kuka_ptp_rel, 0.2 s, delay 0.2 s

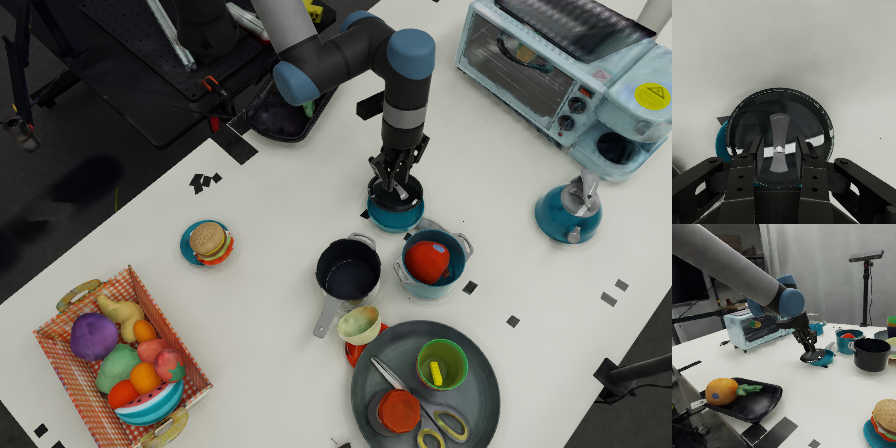R joints -194 -65 104 -141 -98 177, 633 -50 60, 15 -17 -97, 20 97 -14, 30. Camera 928 -550 971, -31 34 -89, 74 67 0

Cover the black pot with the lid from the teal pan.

GRIP(0.0)
